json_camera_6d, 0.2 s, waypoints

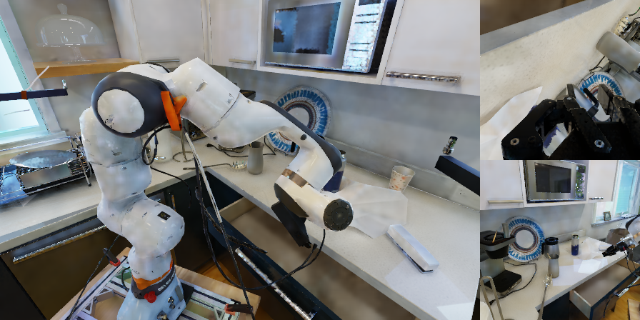R 202 135 813, -2 5 100, -58 -81 3, 36. Camera 626, 0 -88 -47
{"arm": {"position": [0.202, 0.135, 0.813], "rotation": [-0.813, 0.581, -0.048, -0.583, -0.812, 0.032], "gripper": 0.036}}

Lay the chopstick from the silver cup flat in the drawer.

{"arm": {"position": [0.191, 0.076, 0.855], "rotation": [-0.626, 0.780, -0.016, -0.779, -0.626, -0.040], "gripper": 0.036}}
